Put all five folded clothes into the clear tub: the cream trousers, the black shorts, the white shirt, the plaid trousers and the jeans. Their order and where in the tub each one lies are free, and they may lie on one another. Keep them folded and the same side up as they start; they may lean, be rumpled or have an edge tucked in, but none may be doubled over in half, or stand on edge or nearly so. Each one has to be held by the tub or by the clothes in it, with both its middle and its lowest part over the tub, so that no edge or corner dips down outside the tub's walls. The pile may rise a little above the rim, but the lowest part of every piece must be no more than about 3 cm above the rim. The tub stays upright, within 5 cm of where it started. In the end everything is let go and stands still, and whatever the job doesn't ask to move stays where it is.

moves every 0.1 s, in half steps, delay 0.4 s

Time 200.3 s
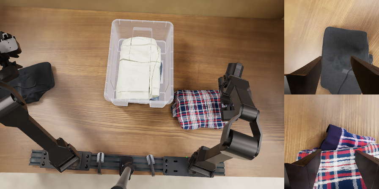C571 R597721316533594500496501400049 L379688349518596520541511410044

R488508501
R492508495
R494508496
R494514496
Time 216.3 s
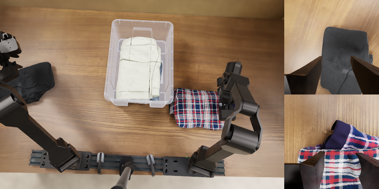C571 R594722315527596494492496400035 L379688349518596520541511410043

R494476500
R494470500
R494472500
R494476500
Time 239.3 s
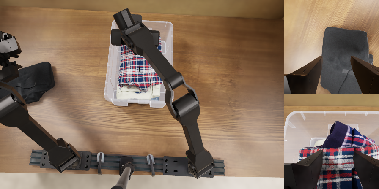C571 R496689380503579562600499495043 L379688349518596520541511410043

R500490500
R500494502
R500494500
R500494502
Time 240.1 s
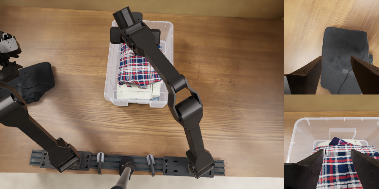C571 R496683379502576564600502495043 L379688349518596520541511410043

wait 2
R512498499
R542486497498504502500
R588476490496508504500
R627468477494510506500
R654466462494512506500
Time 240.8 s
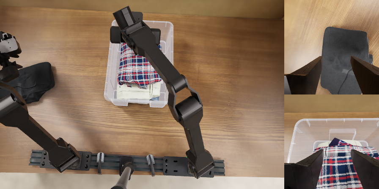C571 R496682379502576565600502495043 L379688349518596520541511410043

R665470443495514508500
R663478425497516508500
R652486410497516510500
R632494401499514510500
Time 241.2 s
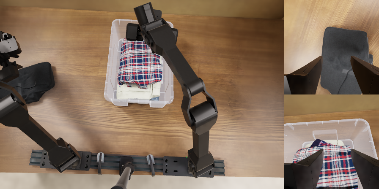C571 R519676375503578562599506488043 L379688349518596520541511410043

R608502403499512508500
R580510412500510506500
R556512432500508506500
R529508458
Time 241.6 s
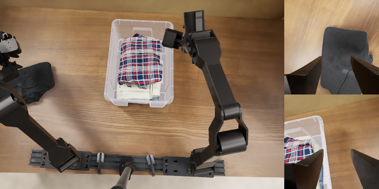C571 R547671361504579561597512477043 L379688349518596520541511410043

R511504483
R502500496
hold
hold
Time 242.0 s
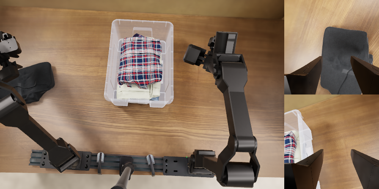C571 R562672344505579561594517470043 L379688349518596520541511410043

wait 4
L506540504492504497500
L521610509475512492500
L528632506469514492500
L518578501482508495500
L504518500
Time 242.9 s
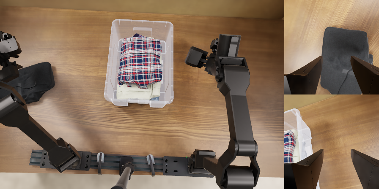C571 R563672344504579561594517471043 L379689349519596520541511409043

L498496500
hold
hold
hold
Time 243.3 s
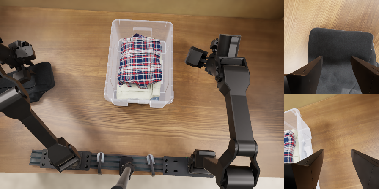C571 R563672344504579561594517471043 L383708350523597504535496406043

hold
L506508504502502502506
L512518503502502502506
L518524505
L518524505
L516522505
L514520505
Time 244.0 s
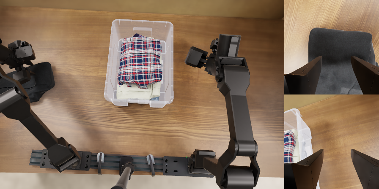C571 R563672344504579561594517471043 L384708350523597505534496406047

L512516503
L508516501
L506520502
L504518502
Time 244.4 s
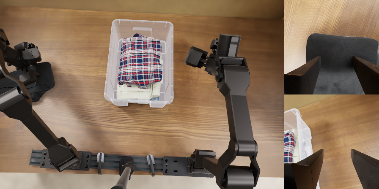C571 R563672344504579561594517471043 L388712351523597505534497406049

L502516502
L504516500
L504514500
L502512500
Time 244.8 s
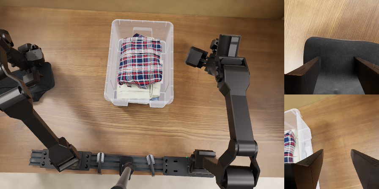C571 R563672344504579561594517471043 L389716352522597505534497406049

L500512500
L500514498
L500512498
L500510498
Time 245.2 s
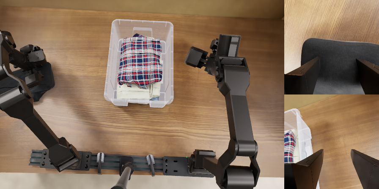C571 R563672344504579561594517471043 L390718352522597505534497406049

L500510500
L502512500
L502510498498502500494
L500508498498502500494
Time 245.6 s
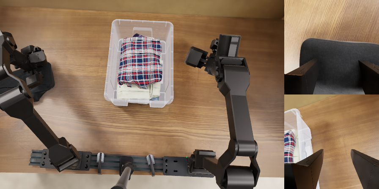C571 R563672344504579561594517471043 L390720352522597506534498406049

L500506498498502498492
L500504498
L500506498
L500506498
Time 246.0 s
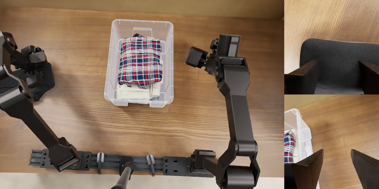C571 R563672344504579561594517471043 L390720352522597506533498406040

L502504498
hold
L500506500
L502510500
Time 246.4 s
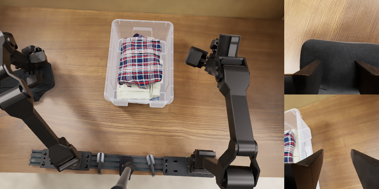C571 R563672344504579561594517471043 L390721352523597506533498406038

L500510498
L500510498
L500510498
L502510498
L502506498
L502506498
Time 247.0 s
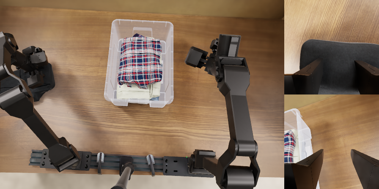C571 R563672344504579561594517471043 L390722352523597506533498406038

L502506498
L500506498
L500506498
L500504498
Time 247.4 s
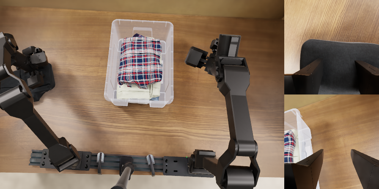C571 R563672344504579561594517471043 L390722352523597506533498406038

L502504498
L502506498
L502506498
L500504498
L500504498
L502506498
L502506498
L500508500
L500512500
L500514500
L502516500
L502518498
L500520498
L502518498
L502518496
L502512498
L502510498
L502510498498500500494
L500510498498500500494
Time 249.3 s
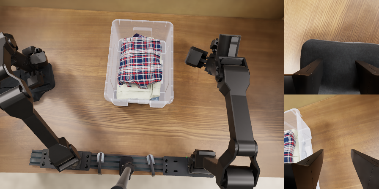C571 R563672344504579561594517471043 L390722352523597507533499406038

L502512496498500500487
L500512496498500500487
L496512494498500502487
L500508496498500500488
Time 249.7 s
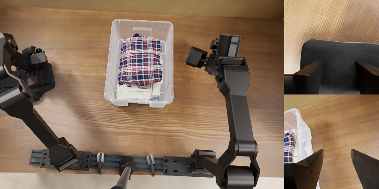C571 R563672344504579561594517471043 L390722353523597507533499406035

L492508499498500504489
L498504496498500500492
L500506500500500500493
L498506500500500500495
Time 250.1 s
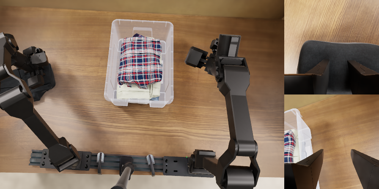C571 R563672344504579561594517471043 L391722352524597506533498406017

L498506498500500500495
L498506498
L498506498
L500506500
